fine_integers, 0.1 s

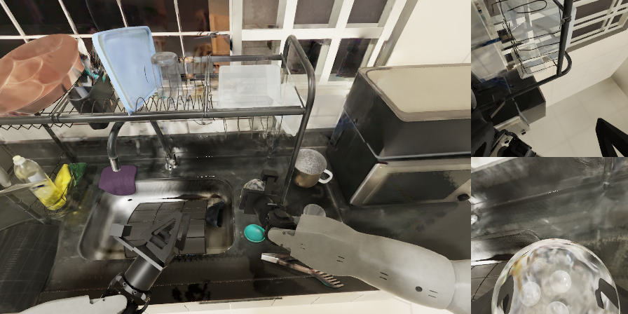R 571 -6 147, 83 20 -53, 6 -96 -28, 69. L 388 169 332, 76 -55 34, -43 -3 90, 89. Base. Head 0 49. Camera 158 59 786, 66 -1 -75, -1 -100 0
57122,-565,14690,-25231,1220,-13476,6937,38846,16924,33182,12206,4153,10608,8851,0,0,0,0,8524

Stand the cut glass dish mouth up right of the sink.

59555,-899,12977,-26111,645,-13280,5880,38740,16938,33043,12227,4178,10578,9000,0,0,-3,0,8513
